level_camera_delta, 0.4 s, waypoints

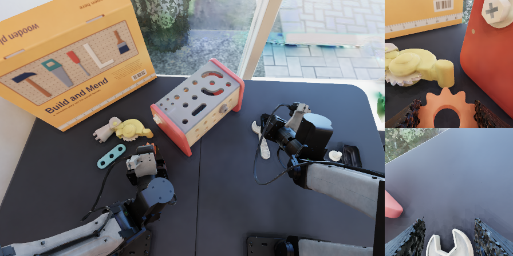R 235 573 270, -17 56 81, 87 47 -14, 44. L -145 552 160, -15 34 93, 99 3 15, 47. Camera 614, -2 92 39, 100 3 0

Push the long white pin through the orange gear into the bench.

R529468514493539517501 L527493471499508519456
